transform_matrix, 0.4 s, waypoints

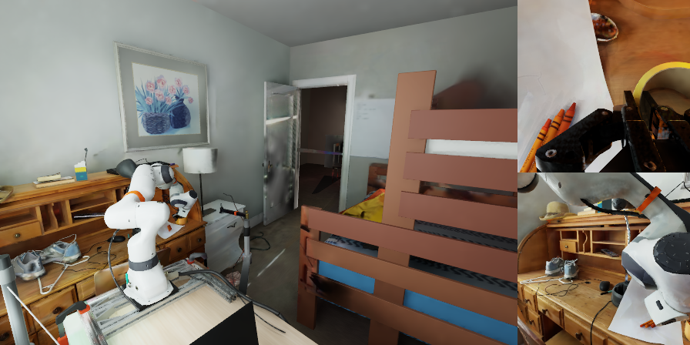R 634 -489 211, 69 5 -73, 7 -100 1, 13. Camera -1081 362 971, 68 -70 -21, -72 -70 0
matrix: 0.723 0.075 0.686 0.634 0.058 -0.997 0.047 -0.489 0.688 0.005 -0.726 0.211; gripper: 0.013

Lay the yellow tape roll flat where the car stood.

matrix: 0.717 0.071 0.693 0.638 0.050 -0.997 0.050 -0.492 0.695 -0.002 -0.719 0.209; gripper: 0.000
